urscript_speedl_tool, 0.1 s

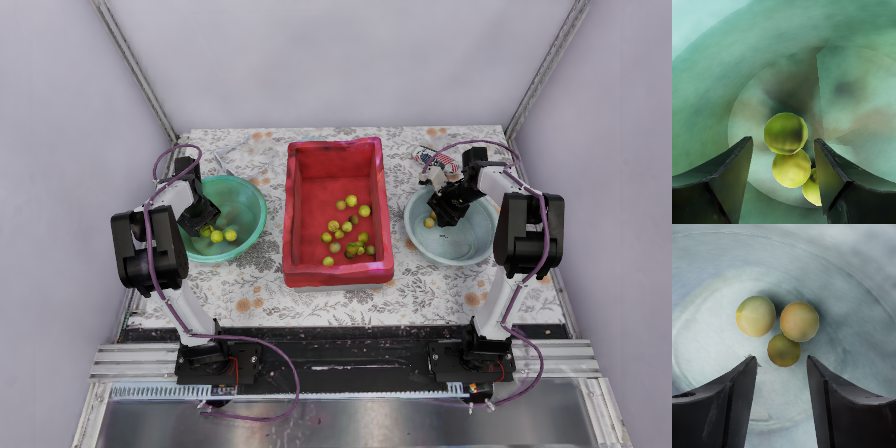R 303 908 552, -37 90 20, 54 4 84, 43. L -386 908 524, -31 92 24, 65 2 76, 50. Camera 956, -1 86 50, 100 1 0

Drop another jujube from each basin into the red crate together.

speedl(in_tool([-0.013, -0.001, 0.023, -0.04, 0.02, 0.05]), a=5) # right
rq_move(128) # right
speedl(in_tool([-0.011, -0.002, 0.027, 0.00, 0.00, 0.00]), a=5) # left
rq_move(106) # left
